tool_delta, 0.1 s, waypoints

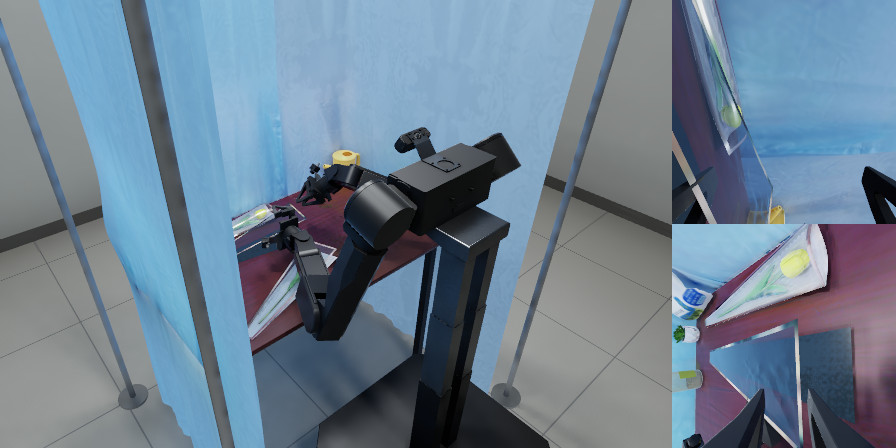R -120 917 1480, -77 64 4, 59 68 43, 29. L -201 929 1384, -59 -3 81, 2 -100 -2, 99. Camera 1045, 0 56 83, 100 0 0

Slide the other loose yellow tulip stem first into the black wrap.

R496513493499499501501 L502497499500500500500
